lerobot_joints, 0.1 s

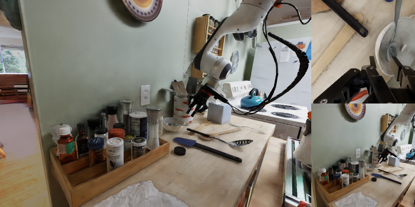R joints -20 13 14 -141 73 156 -36, 505 -26 103, 33 39 -86, 56 66 51, 30. Camera 126 686 331, 66 -72 -22, -73 -68 4
{"j1.pos": -20.4, "j2.pos": 13.4, "j3.pos": 13.6, "j4.pos": -141.0, "j5.pos": 72.9, "j6.pos": 156.3, "j7.pos": -35.8, "grip.pos": 34}

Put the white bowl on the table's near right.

{"j1.pos": -19.9, "j2.pos": 13.4, "j3.pos": 13.7, "j4.pos": -140.9, "j5.pos": 73.0, "j6.pos": 157.0, "j7.pos": -35.3, "grip.pos": 34}
